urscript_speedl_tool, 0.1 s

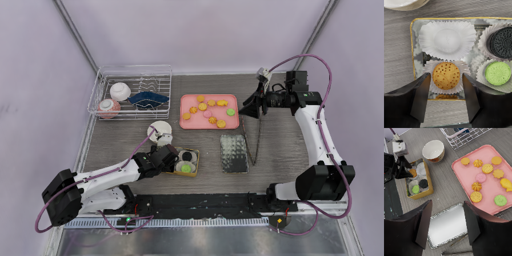R 186 662 477, -88 36 32, 41 22 88, 50. L -141 895 342, 8 80 60, 99 2 -15, 52. Camera 944, -2 86 50, 100 2 0

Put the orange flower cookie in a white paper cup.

speedl(in_tool([0.000, 0.000, 0.000, 0.00, 0.00, 0.00]), a=5) # right
rq_move(114) # right
speedl(in_tool([0.169, 0.048, -0.097, -0.07, -0.10, 0.09]), a=5) # left
rq_move(109) # left
